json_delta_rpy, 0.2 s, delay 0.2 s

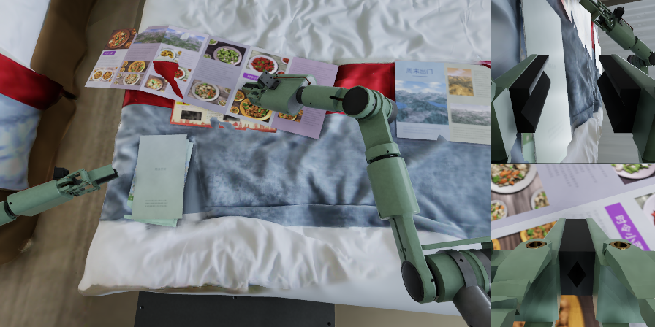R 713 -12 19, 43 64 -64, 83 -56 -1, 0. L 458 300 53, 49 -85 -20, -4 -25 97, 34. Camera 302 -70 734, 27 7 -96, 7 -100 -6

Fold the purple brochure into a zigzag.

{"right": {"position": {"x": 1.9, "y": 0.9, "z": 0.0}}, "left": {"grip": 0.46}}
